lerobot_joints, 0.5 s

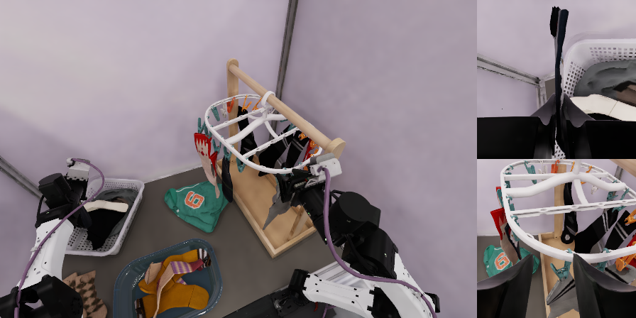R joints 38 41 84 -36 39 -5, 210 -292 487, 100 -3 6, -3 -100 1, 42. L joints 2 118 109 -11 -1 31, 615 356 251, 93 6 -35, -13 -86 -49, 4. Camera -59 -41 916, 63 -26 -73, -38 -92 0
{"right_j1.pos": 37.7, "right_j2.pos": 41.5, "right_j3.pos": 84.0, "right_j4.pos": -36.2, "right_j5.pos": 38.9, "right_j6.pos": -4.8, "right_grip.pos": 48, "left_j1.pos": 2.5, "left_j2.pos": 117.6, "left_j3.pos": 108.7, "left_j4.pos": -10.7, "left_j5.pos": -0.5, "left_j6.pos": 30.6, "left_grip.pos": 5}

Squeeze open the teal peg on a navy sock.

{"right_j1.pos": 37.2, "right_j2.pos": 41.2, "right_j3.pos": 84.0, "right_j4.pos": -36.1, "right_j5.pos": 38.7, "right_j6.pos": -5.0, "right_grip.pos": 49, "left_j1.pos": -2.8, "left_j2.pos": 123.3, "left_j3.pos": 109.3, "left_j4.pos": -11.3, "left_j5.pos": -13.8, "left_j6.pos": 42.9, "left_grip.pos": 0}
